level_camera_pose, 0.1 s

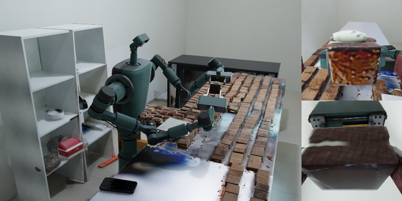R 373 519 1574, 28 -41 87, -96 -4 29, 57. L 397 479 1630, -30 6 -95, -95 0 30, 76. Base. Camera 800, 0 34 94, 100 0 0
R593630644528459587404496529057 L599620657470506405405500530076 B500500500

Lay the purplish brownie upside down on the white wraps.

R589636645529474592404496529053 L602619666471506405404500529076
